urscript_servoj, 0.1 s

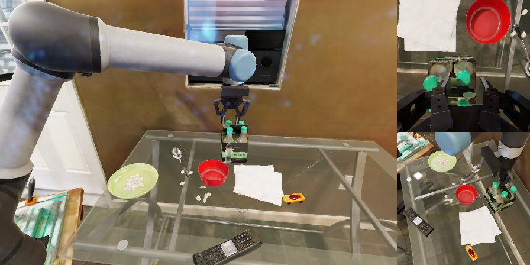R joints -176 -54 65 -101 -90 120, 722 182 203, 0 0 -100, -90 44 0, 42. Camera 342 -405 549, 33 80 -50, 92 -39 -1
servoj([-3.0769, -0.9468, 1.1355, -1.7566, -1.5704, 2.0941])
rq_move(128)

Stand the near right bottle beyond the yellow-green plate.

servoj([-3.0768, -0.9374, 1.1475, -1.7782, -1.5706, 2.0509])
rq_move(127)
